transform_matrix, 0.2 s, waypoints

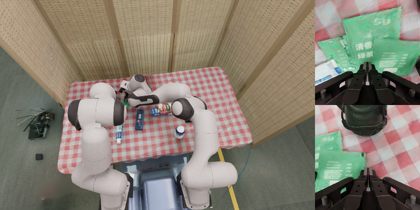R 627 216 24, 9 42 -90, 95 -29 -4, 1. L 517 252 26, -2 -27 -96, 96 -27 5, 1. Camera -96 -2 1202, 49 -3 -87, -4 -100 1
right matrix: 0.284 0.955 0.088 0.627 0.860 -0.294 0.417 0.216 0.424 -0.043 -0.905 0.024; gripper: 0.001
left matrix: 0.278 0.960 -0.024 0.517 0.923 -0.274 -0.271 0.252 -0.267 0.053 -0.962 0.026; gripper: 0.001

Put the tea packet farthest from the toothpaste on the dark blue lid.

right matrix: 0.283 0.956 0.079 0.611 0.861 -0.289 0.418 0.226 0.423 -0.051 -0.905 0.020; gripper: 0.000
left matrix: 0.280 0.960 -0.026 0.532 0.925 -0.277 -0.261 0.249 -0.258 0.049 -0.965 0.021; gripper: 0.000
